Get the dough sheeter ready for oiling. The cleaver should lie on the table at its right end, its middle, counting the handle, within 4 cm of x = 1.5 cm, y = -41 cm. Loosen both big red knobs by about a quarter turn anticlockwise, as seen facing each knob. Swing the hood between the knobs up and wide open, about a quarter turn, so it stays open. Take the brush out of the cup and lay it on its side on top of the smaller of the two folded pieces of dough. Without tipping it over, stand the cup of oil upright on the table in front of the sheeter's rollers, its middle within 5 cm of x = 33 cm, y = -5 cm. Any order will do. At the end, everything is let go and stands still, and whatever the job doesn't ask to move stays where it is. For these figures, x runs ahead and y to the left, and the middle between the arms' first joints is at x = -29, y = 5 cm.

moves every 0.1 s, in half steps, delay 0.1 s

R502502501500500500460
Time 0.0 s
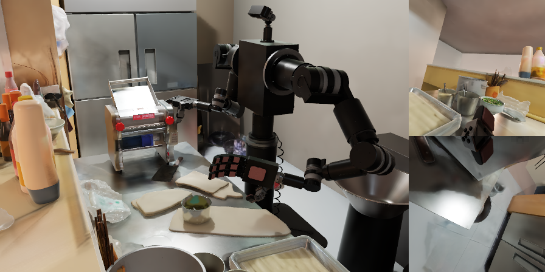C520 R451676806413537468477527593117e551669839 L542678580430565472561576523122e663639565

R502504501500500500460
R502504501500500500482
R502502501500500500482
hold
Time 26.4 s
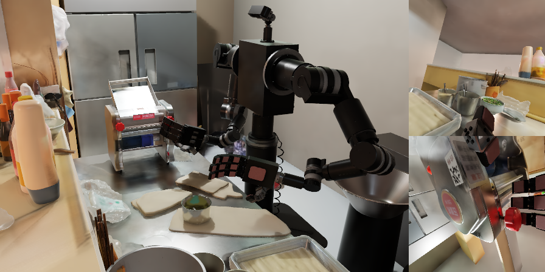C520 R454676737413547485453412497077e558667816 L542678580430565472561576523122e663639565

R510508506506500485500
R511508504506500485500
R511508504506500485500
R512508507506500485500
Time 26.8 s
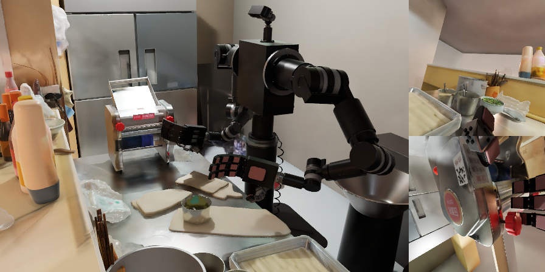C520 R456678738419557488443418492077e567665817 L542678580430565472561576523122e663639565

R514508508508502486500
R514508508508502484500
R515508506506500483500
R516508508504500484500e540478490
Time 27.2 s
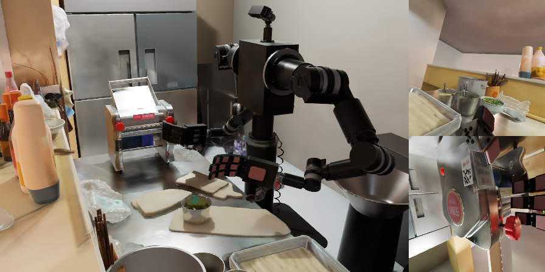C520 R458680739426567492434426488077e576661814 L542678580430565472561576523122e663639565

R514506508506500485500
R498502499504500491500
R484500492
R488496482
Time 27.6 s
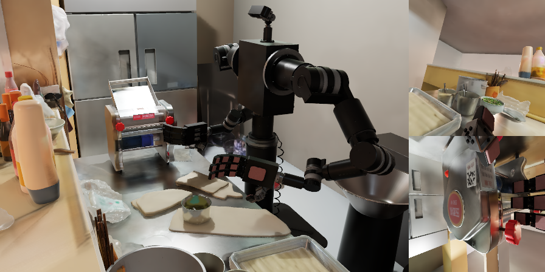C520 R458680739431572493429431486077e581657811 L542678580430565472561576523122e663639565

R496494477
R498496478
R497496480
R498496482
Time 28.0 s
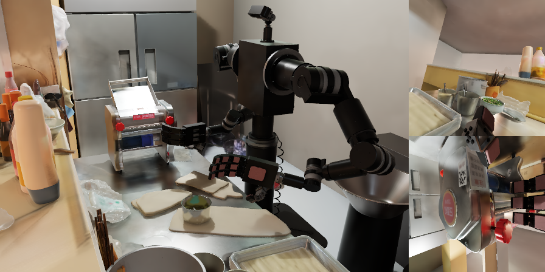C520 R458680735431572493429431486077e580657807 L542678580430565472561576523122e663639565

R503490482
R503484480
R504484478e499496485
R506484479e499496485
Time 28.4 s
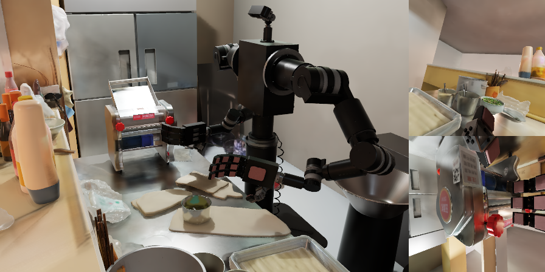C520 R458677731431572494429431486077e580655803 L542678580430565472561576523122e663639565

R504484478
R503486482
R502494490
R501498498
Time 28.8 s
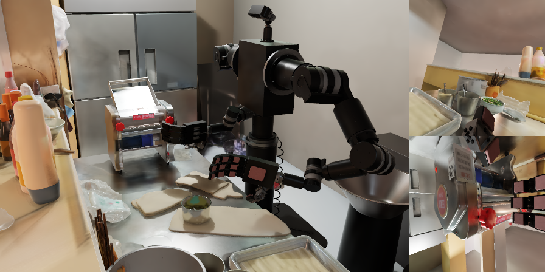C520 R459674727431572493429431486077e581654800 L542678580430565472561576523122e663639565

hold
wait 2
R498500499500500500514
R497500497500500500514
R497500497500500500505
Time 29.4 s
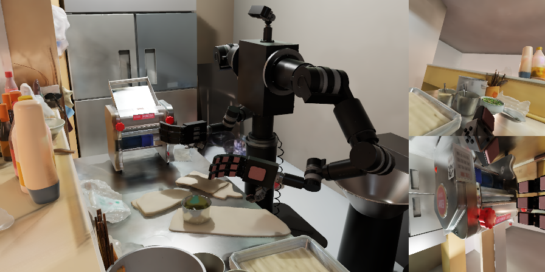C520 R459674727431572493429431486089e581654800 L542678580430565472561576523122e663639565

hold
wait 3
R499498497e496502500
R494496493497502501500e488506498
R485496488493502502500e479508494
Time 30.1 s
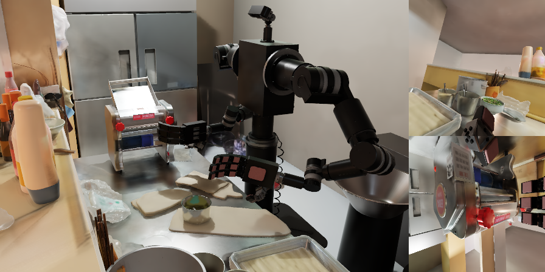C520 R458674726431572493429431487091e578655799 L542678580430565472561576523122e663639565

R479494481493502502500e469512490
R474492477493504502500e460514487
R468492473491504501500e451516483
R463492469491504501500e443516482
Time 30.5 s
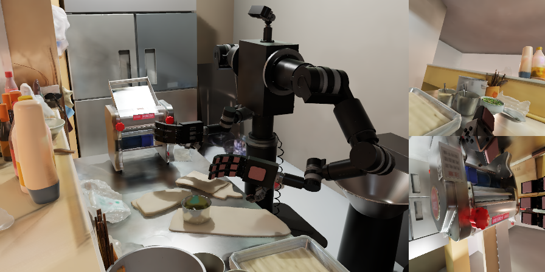C520 R453673721430571491430429493091e570657796 L542678580430565472561576523122e663639565

R458494469491506501500e435516479
R455494468494506500500e428512476
R450494468494506498500e422510474
R448496469495508496500e418504473
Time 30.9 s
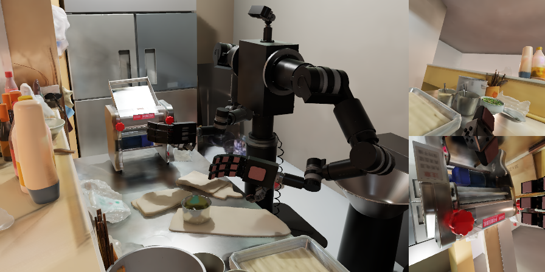C520 R445672716430571491429430499091e558660792 L542678580430565472561576523122e663639565

R445498470500508494500e413500471
R442498471501508492500e411494470
R441498475503508493500e411488470
R442496478505508491500e412484473
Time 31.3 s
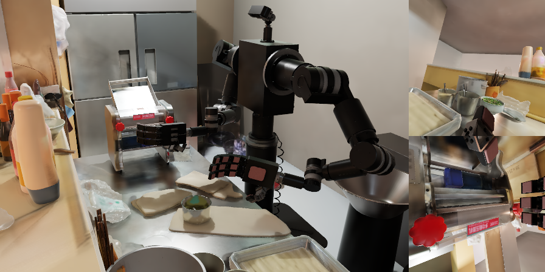C520 R432673709434575496425434504091e537659785 L542678580430565472561576523122e663639565

R444494483508508490500e412478473
R446492485508508490500e416474474
R446492490511508489500e420468474
R449488493512506490500e426466476
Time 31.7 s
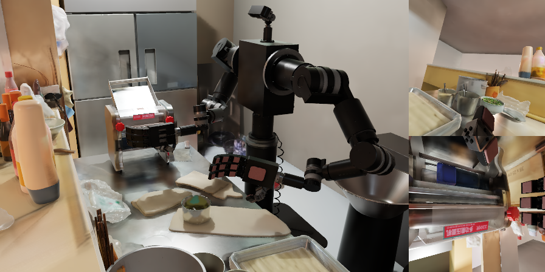C520 R420672706441580506420441504091e520654780 L542678580430565472561576523122e663639565

R452486497511506489500e431464478
R457486501511506489500e437462480
R463484501511506489500e443462480
R467484502510506491500e451464483
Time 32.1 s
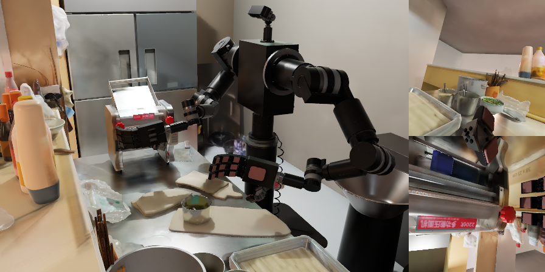C520 R412670706448584515415447503091e508647776 L542678580430565472561576523122e663639565

R471484502509504493500e460470487
R478484502507502494500e471476491
R486488503504502495500e479482494
R492494503e486490497
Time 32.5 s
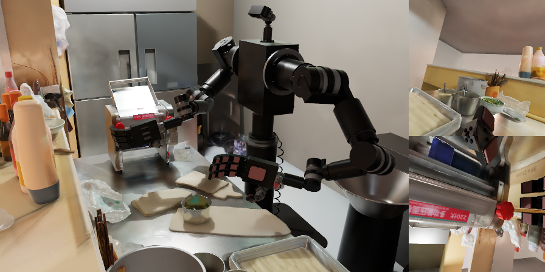C520 R407667707453586521413451502091e500641773 L542678580430565472561576523122e663639565

R496498500e496496499
hold
hold
hold
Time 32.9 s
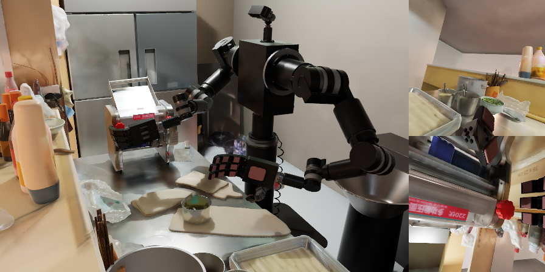C520 R406667707453586522412452502091e499641773 L542678580430565472561576523122e663639565

hold
R498508510
R499514519
R499510515
R498502516
R499498525
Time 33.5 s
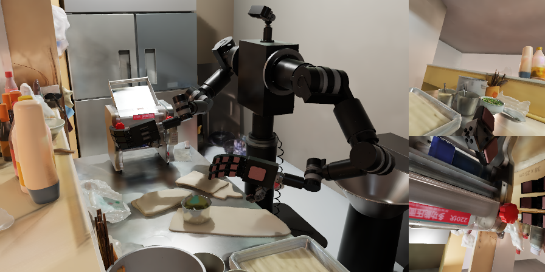C520 R406668710453586522412452502091e499643776 L542678580430565472561576523122e663639565

R498502527
R504500519
R510498512
R512498507
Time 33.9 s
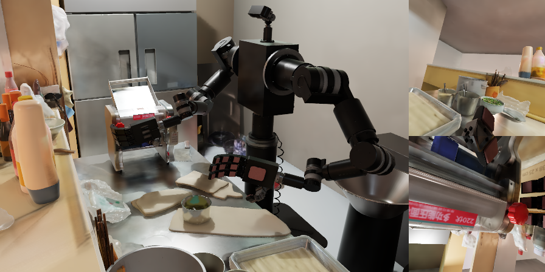C520 R407668714453586522412452502091e499646780 L542678580430565472561576523122e663639565

R509498504
R509498504
R511498504
R507500503501500498500
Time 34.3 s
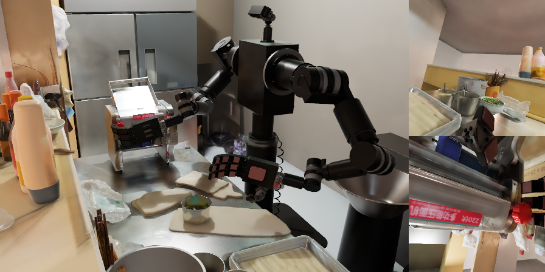C520 R409667715454586522412452502092e500647781 L542678580430565472561576523122e663639565

R504502501
R504502501501500496500
R504502501e487494501
R504502501502500494500e486494503
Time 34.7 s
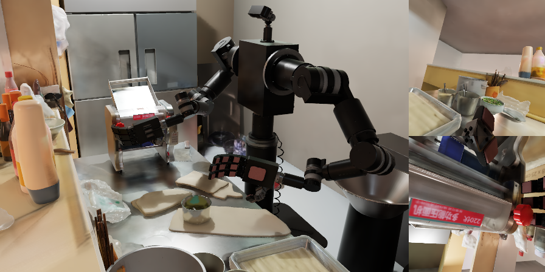C520 R410668716455586523411454502092e500648781 L542678580430565472561576523122e663639565

R504500501504500495500
R506502502502500494500
R506502502502500494500
R506502502503500493500
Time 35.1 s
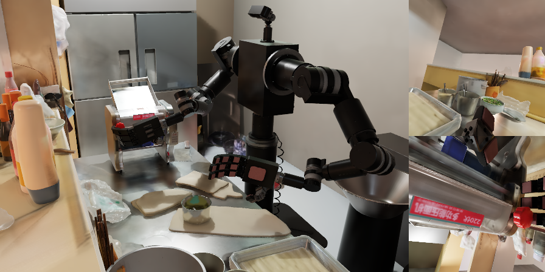C520 R411668716459588525410457501092e498647781 L542678580430565472561576523122e663639565

R507502503504500491500
R507504503501500492500
R507502503503500493500
R509502504503500493500
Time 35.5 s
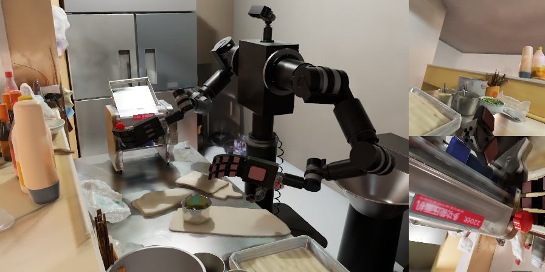C520 R412668717464589527407463500092e498646781 L542678580430565472561576523122e663639565

R510502502503500493500
R509502504504500491500
R509500504504500491500
R509500504503500493500
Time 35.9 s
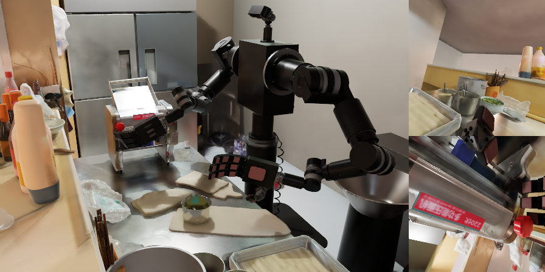C520 R414669718470591530405469498091e498645780 L542678580430565472561576523122e663639565

R509500504503500493500
R495506496
R480512490
R488506482
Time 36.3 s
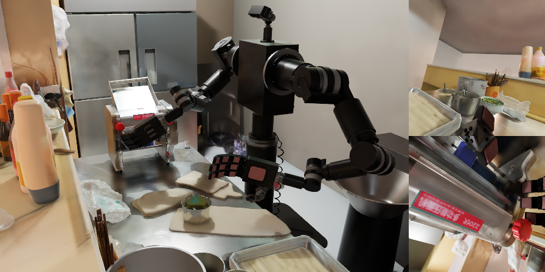C520 R414670717474591531404473498091e497644779 L542678580430565472561576523122e663639565

R496500477
R499500476
R500500478
R501500481
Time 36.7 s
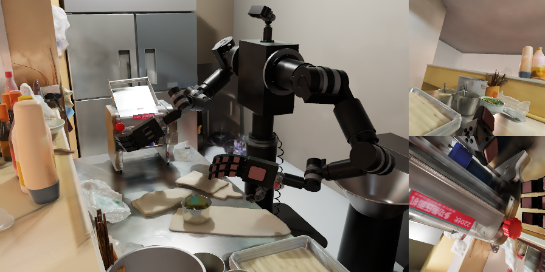C520 R413671713474591531404473498091e497641775 L542678580430565472561576523122e663639565

R499498487
R495490485
R492484482
R493480480
